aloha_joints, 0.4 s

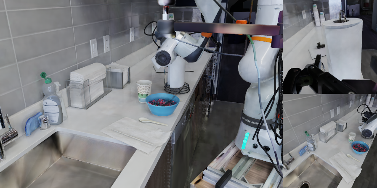R joints -10 2 11 -143 -110 110 -25, 543 -209 279, 46 -88 -9, -88 -45 -13, 88. Camera -224 912 555, 62 -69 -37, -75 -67 -1
[-0.183, 0.027, 0.185, -2.498, -1.918, 1.916, -0.443, 1.00]

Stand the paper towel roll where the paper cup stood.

[-0.190, 0.023, 0.175, -2.518, -1.955, 1.880, -0.550, 1.00]
